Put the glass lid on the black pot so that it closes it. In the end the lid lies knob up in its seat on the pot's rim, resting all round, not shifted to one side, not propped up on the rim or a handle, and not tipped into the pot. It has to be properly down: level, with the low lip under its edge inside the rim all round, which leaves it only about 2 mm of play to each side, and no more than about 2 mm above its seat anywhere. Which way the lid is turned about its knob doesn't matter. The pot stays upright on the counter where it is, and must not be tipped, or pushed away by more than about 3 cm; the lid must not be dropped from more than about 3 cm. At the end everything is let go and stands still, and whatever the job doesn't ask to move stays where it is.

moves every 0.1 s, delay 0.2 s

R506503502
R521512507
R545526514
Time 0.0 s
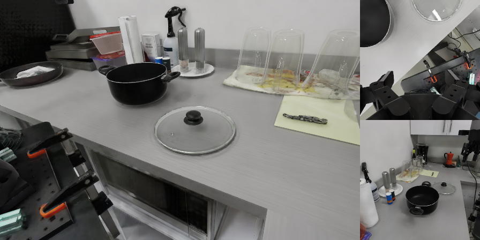C533 R438502375501600499531498405085

R572545520
R597566521
R582558516
R594574510
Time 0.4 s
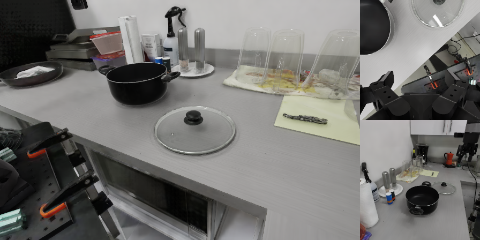C533 R450508379501600499531498405085

R602589502500500501500
R581575499
R588589491
R587599483501500502500
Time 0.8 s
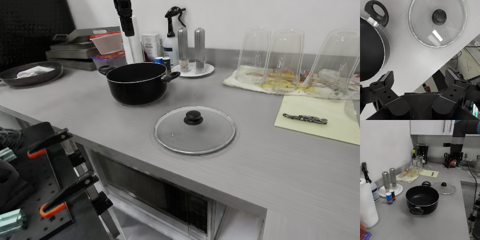C533 R474526382501600499531499405085

R568581484
R566589477
R559588473
R551585472
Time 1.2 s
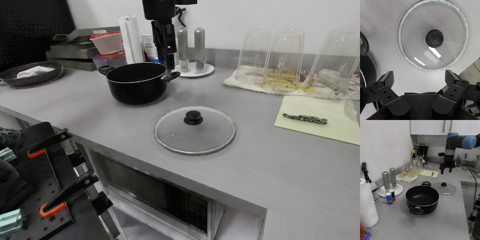C533 R493546379501600500531499405085

R539570475
R524550481
R513531488
R505518493
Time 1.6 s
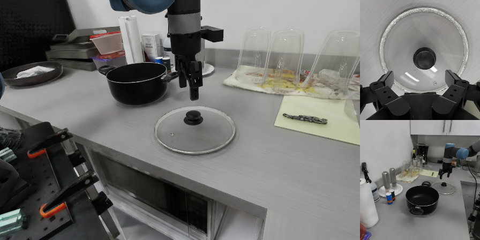C533 R505564373500600500531500405085

R501510496
R499506498
R498504498
R498503499
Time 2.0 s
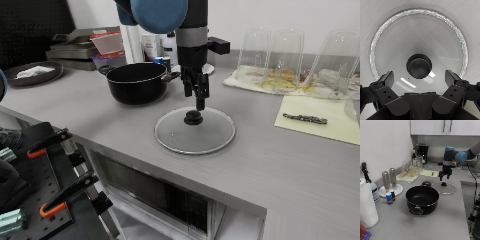C533 R507567371500600500531500405085

R498502499
hold
hold
hold
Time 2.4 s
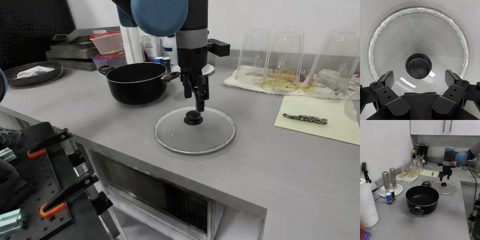C533 R507568371500600500531500405085

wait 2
R500504500
R499509501
R499514501
R499518501
R499519501
R499520501
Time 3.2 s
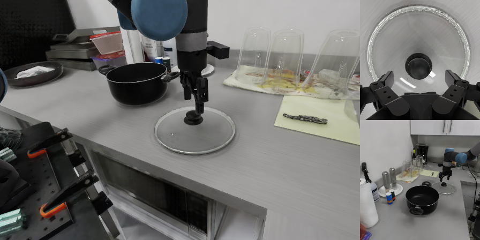C533 R506571371500600500531500405085

R499517501
R500515501
R500511501
R500509501
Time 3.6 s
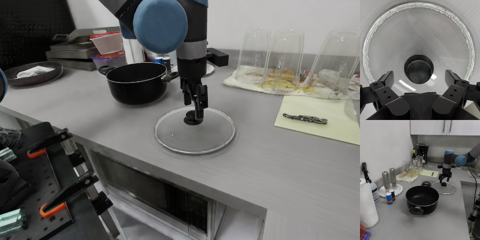C533 R506575371500600500531500405085

R500506501500500500460
R500503500500500500460
R500502500500500500460
hold
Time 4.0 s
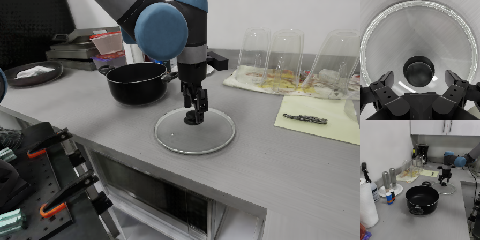C533 R506577371500600500531500405085

R500501501500500500460
R500501501500500500460
R500500501500500500460
R500500500500500499460
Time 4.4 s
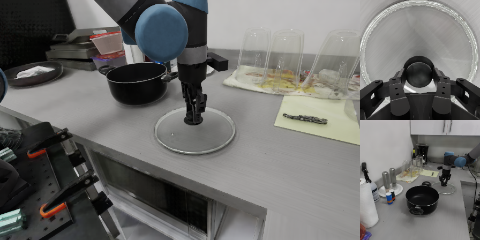C533 R506577371499600500531500405045

R499498500500500500460
R499498500500500500460
R499498500500500500460
R499498500
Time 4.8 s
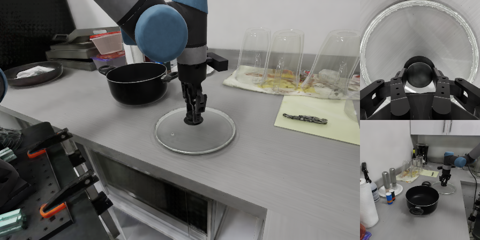C533 R506577371500600500531500405042

R499498500
R499498500
R499498500
R499492500
R500486500
R500470501
R501456501
R501440502
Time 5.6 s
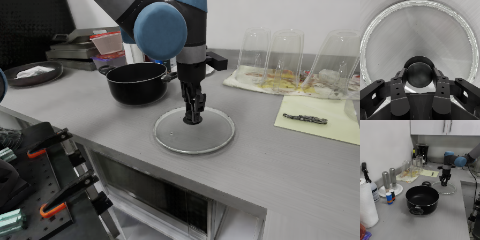C533 R505575371499600500531500405042

R501429504
R499424506
R497422508
R495425511
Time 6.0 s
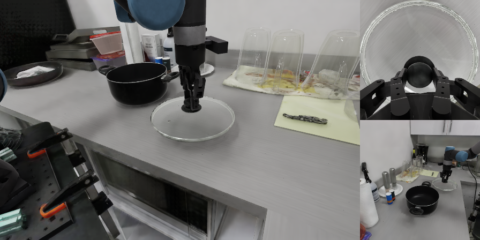C533 R505562371499600500531500405042

R493429513
R495447511
R497463508
R499478505
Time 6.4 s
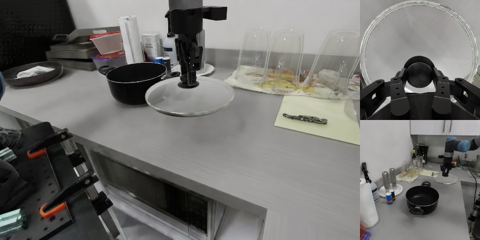C533 R503544374499600500531500405042

R501487503
R502492502
R503494501
R503495501
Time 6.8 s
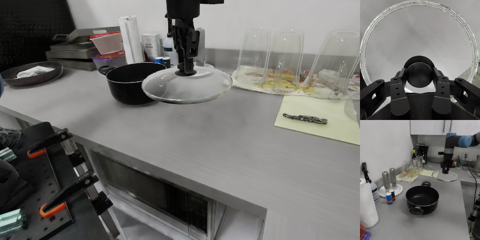C533 R502541375499600500531500405042

R502497501
R502499500
R501500500
hold
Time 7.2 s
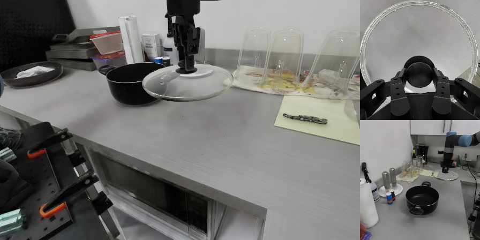C533 R503539375500600500531500405042

hold
R497501508
R489502529
R474503561
R454506594
R431508623
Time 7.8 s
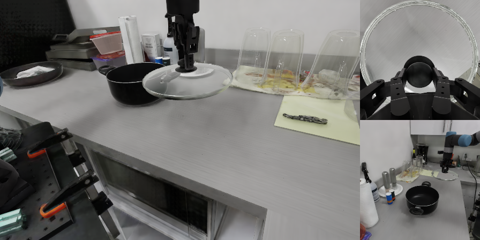C533 R501539379500600500531500405042

R439508603
R422509612
R439508581
R423509589
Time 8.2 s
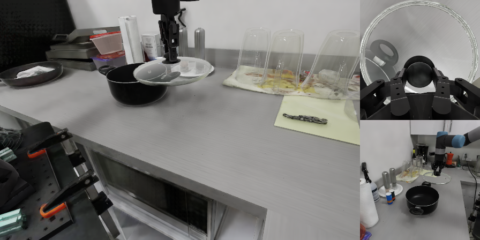C533 R488540405500600500531500405042

R410510590
R426509571
R423510566
R437509550
